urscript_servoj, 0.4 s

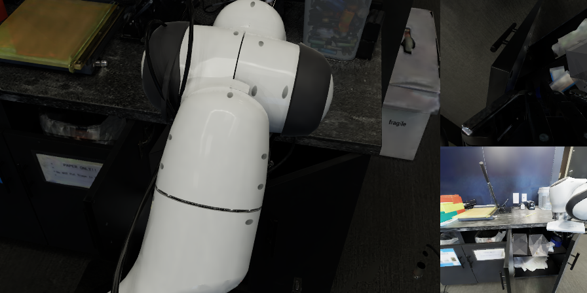R joints -2 39 9 -110 -50 142 82, 614 12 310, 8 -36 -93, 59 77 -25, 16. Camera -192 -103 1228, 68 18 -71, 26 -97 0
servoj([-0.0388, 0.6821, 0.1500, -1.9148, -0.8713, 2.4798, 1.4287])
rq_move(210)

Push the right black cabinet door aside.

servoj([-0.0052, 0.5804, 0.0642, -2.1027, -1.0213, 2.5652, 1.6273])
rq_move(208)
